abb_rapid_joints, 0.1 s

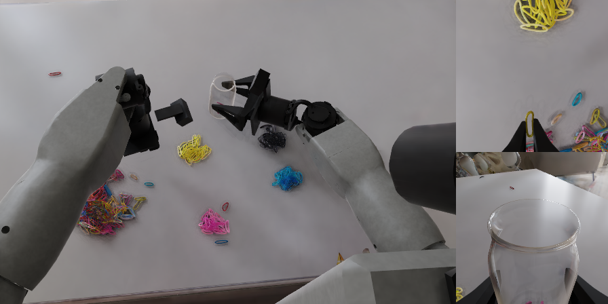R joints -11 -9 27 70 -6 5 42, 599 77 57, 42 89 -18, 91 -42 0, 54. L joints 13 40 -31 -98 -45 45 89, 487 244 61, -3 -6 -100, -96 -27 4, 6. Camera 98 165 938, 39 -10 -92, -7 -99 7
T_ROB_R: MoveAbsJ [-11.4,-9.0,26.6,70.3,-6.0,5.3,42.1], vmax, fine, tool0;
T_ROB_R: g_MoveTo 53.9;
T_ROB_L: MoveAbsJ [13.3,39.7,-31.1,-98.5,-45.2,44.5,88.8], vmax, fine, tool0;
T_ROB_L: g_MoveTo 6.2;

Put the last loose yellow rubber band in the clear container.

T_ROB_R: g_MoveTo 49.8;
T_ROB_L: MoveAbsJ [16.6,38.4,-31.3,-99.0,-45.5,44.8,89.8], vmax, fine, tool0;
T_ROB_L: g_MoveTo 4.8;
